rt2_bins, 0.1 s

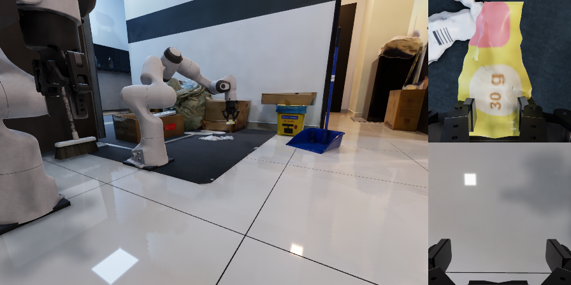R 330 -242 315, 0 0 -100, -100 0 0, 85. L 131 906 160, 3 0 -100, 97 23 3, 31. Camera 740 -413 347, -48 84 -24, 87 50 0

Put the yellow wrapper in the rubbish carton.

0 128 128 128 128 128 128 0 113 122 138 128 128 133 255
